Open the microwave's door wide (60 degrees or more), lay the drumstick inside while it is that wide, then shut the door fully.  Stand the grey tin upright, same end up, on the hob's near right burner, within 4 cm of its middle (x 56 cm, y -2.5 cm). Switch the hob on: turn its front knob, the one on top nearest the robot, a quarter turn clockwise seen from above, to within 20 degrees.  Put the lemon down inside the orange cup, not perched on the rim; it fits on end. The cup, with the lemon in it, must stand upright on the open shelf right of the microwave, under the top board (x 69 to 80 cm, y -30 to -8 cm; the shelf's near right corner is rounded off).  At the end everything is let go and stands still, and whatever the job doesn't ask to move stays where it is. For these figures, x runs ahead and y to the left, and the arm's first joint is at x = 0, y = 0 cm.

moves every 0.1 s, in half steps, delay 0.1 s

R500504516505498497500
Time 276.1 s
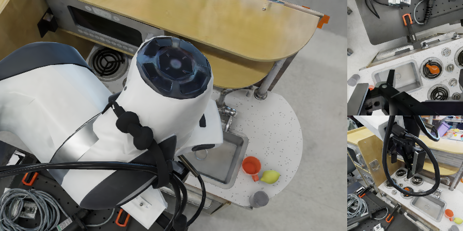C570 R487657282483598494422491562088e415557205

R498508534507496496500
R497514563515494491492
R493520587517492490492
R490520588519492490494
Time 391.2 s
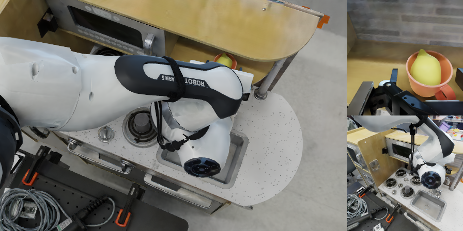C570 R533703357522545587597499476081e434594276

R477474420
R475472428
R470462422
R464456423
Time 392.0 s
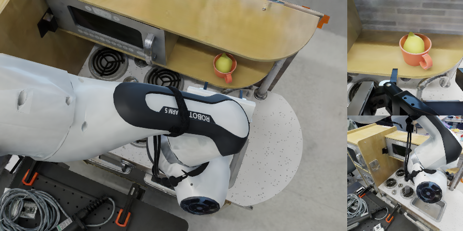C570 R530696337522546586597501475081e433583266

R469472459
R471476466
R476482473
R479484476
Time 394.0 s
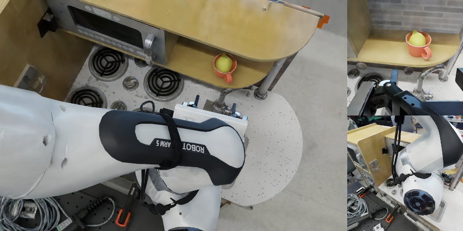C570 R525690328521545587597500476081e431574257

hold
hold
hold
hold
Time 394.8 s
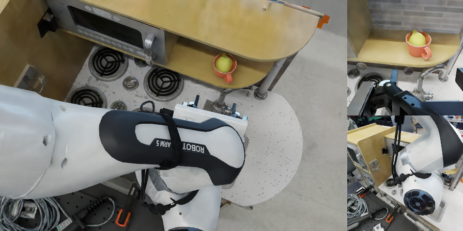C570 R525690328521545587597500476081e431574257

hold
hold
hold
hold
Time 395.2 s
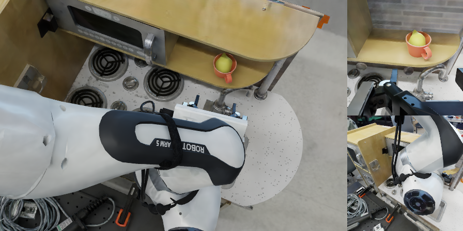C570 R525690328521545587597500476081e431574257

hold
hold
hold
hold
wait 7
done
